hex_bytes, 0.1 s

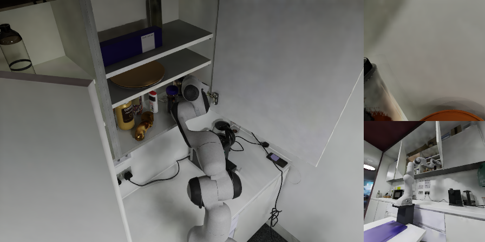R 47 772 1263, 2 33 94, 91 39 -15, 0. Camera 1584, 0 64 77, 100 0 0

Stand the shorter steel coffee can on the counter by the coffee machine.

7E78177A081A7F7803FFF
